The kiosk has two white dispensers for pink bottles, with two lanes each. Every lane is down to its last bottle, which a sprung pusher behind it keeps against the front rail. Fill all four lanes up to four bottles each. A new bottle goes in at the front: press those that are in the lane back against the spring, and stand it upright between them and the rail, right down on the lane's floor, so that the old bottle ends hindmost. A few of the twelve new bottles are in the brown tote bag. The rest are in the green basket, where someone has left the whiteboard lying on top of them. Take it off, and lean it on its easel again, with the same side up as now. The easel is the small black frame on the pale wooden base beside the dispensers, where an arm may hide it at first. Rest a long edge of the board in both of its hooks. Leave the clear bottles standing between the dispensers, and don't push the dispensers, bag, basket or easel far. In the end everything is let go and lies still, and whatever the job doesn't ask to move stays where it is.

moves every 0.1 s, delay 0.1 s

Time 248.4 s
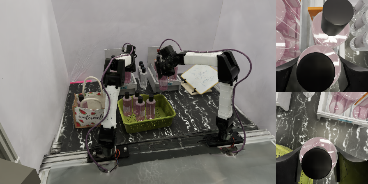C532 R544645533478563575594493533052 L484653565481557580598502522052

R509463533511511509490 L503510504502502499490
R509466526511509509490 L504508499
R507466523511508509490 L504504496
R505466522512507509490 L505501494
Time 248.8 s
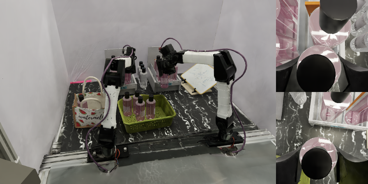C532 R547646540483562577596494527052 L484656565482556581598501521052

R504468520511506509490 L505500492500503500490
R502468517511506508490 L505501492
R503471515510505507490 L506501491499503500490
R503473514510504507490 L507501489498503500490
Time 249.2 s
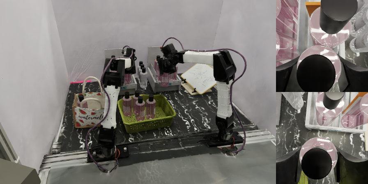C532 R549645543484560578597495524052 L484656565482555582598500521052

R504475514509504507490 L507501487497503500490
R505477513509504507490 L507501486497503500490
R503477511508503506490 L506501487496503500490
R501476508508502506490 L506501488496503500490
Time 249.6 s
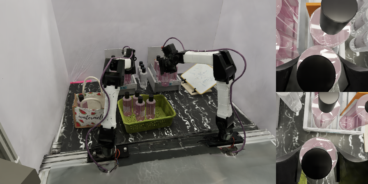C532 R550646545485559579597495522052 L484656564483554582598500521052

R499474507508502506490 L506502489496503500490
R499473507508502506490 L506501489496503500490
R499473507508502506490 L506501489496502500490
R499474507508502506490 L506501489496502500490
R499475506508502505490 L504501490496502500490
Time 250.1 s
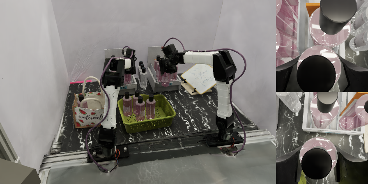C532 R550646546484559579597496522052 L484656563483554582598500521052

R500477505507502505490 L502501492497502500490
R502480503505502504490 L502501495
R503482501504502502490 L501501498
R504486500503502502490
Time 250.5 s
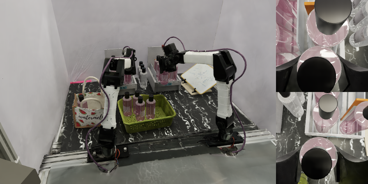C532 R549643547483555582598498522052 L485656561484556581598500519052

R503490500
R501495500
hold
R499502500
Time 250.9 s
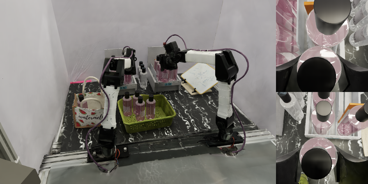C532 R550639547483552584598499521052 L485656561484557581598500519052

R499502500
R499502500
R499502500
R499502500
R499502500
R499502500
R499502500
R499502500
L501500501500500500520
L502500501500500500520
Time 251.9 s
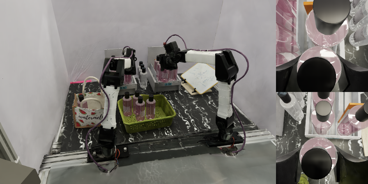C532 R550639547483552584598499520052 L485656561484557581598500519052

R499502500 L502500501500500500519
L502500501
L502500501
L502500501
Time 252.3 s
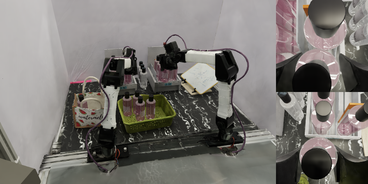C532 R550639547483552584598499520052 L485656561484557581598501518070

L503496493
R500502500 L505491486
R500503500 L507484473
R500503500 L507477462
R500503500 L505476462
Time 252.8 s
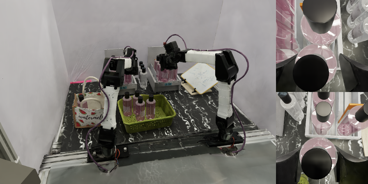C532 R550639547483552584598499520052 L487654557486557581599501517070

R500502500 L501478459500497499500
L497485457499496499500
L494495456497496500500
L491498454497496500495
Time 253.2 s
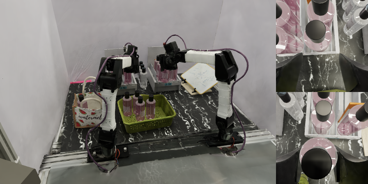C532 R550640547484553583598499520052 L488645545486554583599501516070

L488499454497496499495
L485501452497496499500
L488502465497496499500
L486502466497495499500
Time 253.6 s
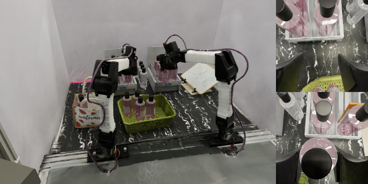C532 R550640547484553583598499520052 L486642532486555582599501516066

L484505464497495499500
L480509455495494500500
L483507465496495500500
R499501503 L481503467497494499493
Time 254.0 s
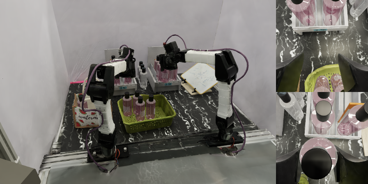C532 R550640547483553583598499520052 L483640521485555582599501517066

R499502506 L478506467496492499493
R499503509 L472511459494491500495
R500503507 L476510468495492500500
R500503511501501500490 L474508468496491500500
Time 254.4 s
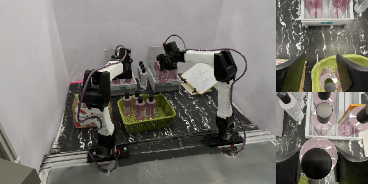C532 R550640548484553583598499520052 L478637512483555582598500520059

R499503514 L471510468496490500500
R498503518502501500490 L466513463494488500500
R499501515 L473512471495490500500
R499499515502501501490 L470510474495490499493
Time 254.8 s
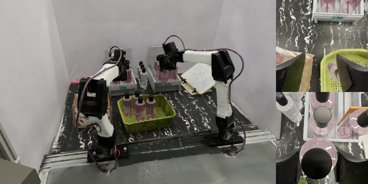C532 R550642552486554583598498518052 L471635503478554581596500526059

R499496515 L467513475495490499493
R499495517503501501490 L460516472493490499495
R499496519503501501490 L459514472494492499500
R499496523503502502490 L460513475494495499500
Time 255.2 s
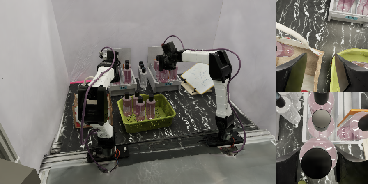C532 R549643554487555582598497518052 L459634496469553579593499537053

R500497525504502502490 L462515479493497499500
R501497528505502503490 L463517483493500499493
R502497529505503503490 L463518488493502498493
R501497530505503503490 L463518490493503498495
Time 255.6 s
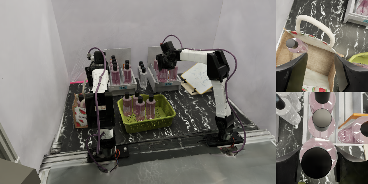C532 R548644556487557581598497518052 L444633490462554575589499546049

R500496531506503503490 L463517495494504498500
R501495530506503503490 L465517500494506498500
R502494528506503503490 L467516504495507497500
R503493526506503503490 L475511507498507498500
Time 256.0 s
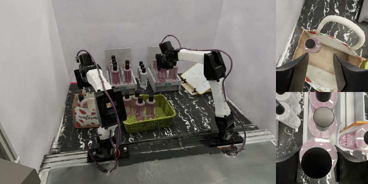C532 R547646560488557581599497517052 L431637485460558571587501549046

R502493525506503503490 L481507510501507499495
R502493525506502503490 L485503512502506500495
R501492525506502503490 L485505512502505500500
R502492524507502503490 L485508511501504499500
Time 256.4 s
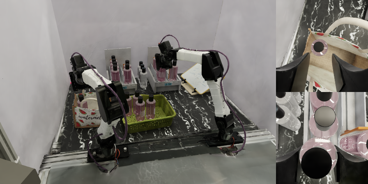C532 R546646563488557581599497517052 L425639485463560571589501546042

R503492523507502503490 L487508510501503499500
R504492521507502503490 L491506509501503499500
R503492522507502503490 L494508508
R503491522507502503490 L496510508
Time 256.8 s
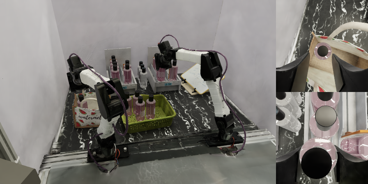C532 R545647564488557581599497517052 L421641487463559572589501545042

R502491523507502502490 L495513508
R502491523507502502490 L496518507
R503491522507502503490 L497519506499501497500
R505491520507502503490 L498517504499501497500
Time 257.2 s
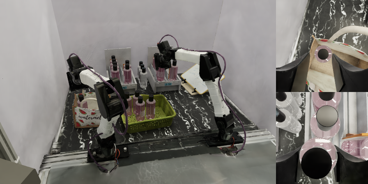C532 R544647565488557581599497517052 L421641488463558573590502544042

R506490519507502503490 L498514504499501497500
R505490518507502503490 L498513504499501497500
R505490518507502503490 L499513503499501497500
R505490518506502503490 L499514503499501497500
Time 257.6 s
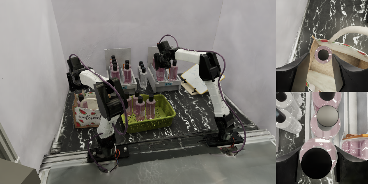C532 R544647566488557581599497517052 L420641488463557573590502544042

R505490518506502503490 L500512502499501497500
R504490517507503503490 L500507501
R502490514506502502490
R500489510506502502490
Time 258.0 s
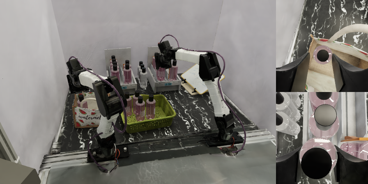C532 R546647568488557581599498516052 L420645489465559573590500543042

R500489510506502502490
R500489508506502502490
R500489507505502502490
R500490506505502502490
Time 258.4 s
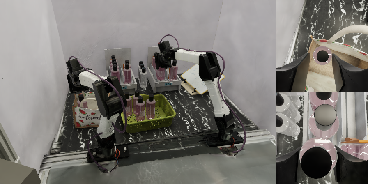C532 R545647569488556582599498516052 L420644489466559573590499543042

R500490505504502502490
R500490505504502502490
R500491504504502501490
R500491503503502501490
